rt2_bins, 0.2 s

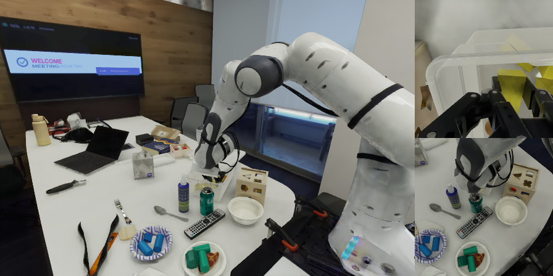R 619 -50 70, 5 -25 -97, 92 40 -6, 30. Camera -35 584 637, 71 -63 -33, -66 -75 2

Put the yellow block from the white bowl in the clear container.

0 129 126 122 128 128 128 254
